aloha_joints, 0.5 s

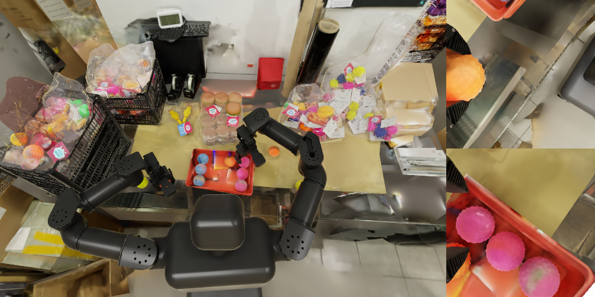R joints -101 -32 100 -76 14 -71 74, 456 -151 100, 6 -8 -100, -43 90 -10, 66. L joints -102 76 -102 -129 -3 -7 -85, 334 252 92, -1 0 -100, -51 86 1, 47. Camera -96 -15 1198, 49 -2 -87, -6 -100 -1
[-1.773, 1.319, -1.776, -2.248, -0.046, -0.117, -1.491, 0.50, -1.771, -0.551, 1.749, -1.332, 0.249, -1.247, 1.292, 0.70]

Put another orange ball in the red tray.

[-1.809, 1.086, -1.724, -2.246, 0.041, 0.100, -1.520, 0.04, -1.852, -0.859, 1.795, -1.598, 0.128, -1.101, 1.356, 0.87]
